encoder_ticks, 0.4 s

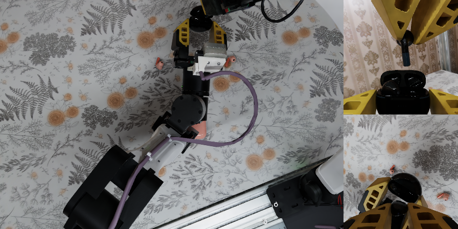R joints 6 105 107 -72 -19 8, 400 -194 220, 27 36 -89, 10 -93 -35, 15. L joints -61 145 85 78 -32 21, 396 -174 158, 87 -40 27, -37 -91 -16, 49. Camera 133 -6 762, 18 -8 -98, -36 -93 1
2115,3243,3270,1228,1833,2142,15,1349,3693,3020,2939,1681,2287,49

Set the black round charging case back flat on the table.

2117,3245,3265,1235,1835,2139,10,1341,3704,3024,2972,1668,2290,43
